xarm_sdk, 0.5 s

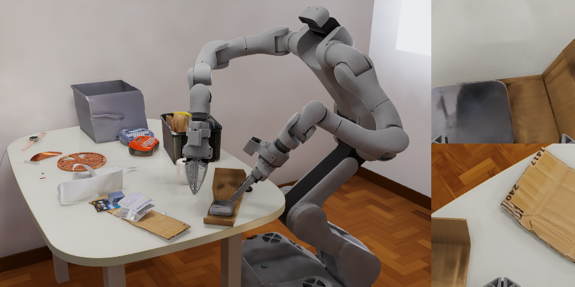R 549 179 92, 21 41 -89, 89 -46 0, 0. L 394 190 66, 46 -40 -79, -63 -77 2, 81. Camera 1025 1683 841, -32 -88 -34, -94 34 0
right.set_servo_cartesian([549.0, 178.6, 92.1, -179.9, -27.3, 62.6])
right.set_gripper_position(0)
left.set_servo_cartesian([394.2, 190.0, 66.1, 178.5, -37.4, -38.3])
left.set_gripper_position(575)

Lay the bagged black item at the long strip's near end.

right.set_servo_cartesian([580.0, 141.7, 115.8, -179.9, -28.6, 57.4])
left.set_servo_cartesian([425.3, 210.5, 62.0, 180.1, -31.0, -40.5])
left.set_gripper_position(736)
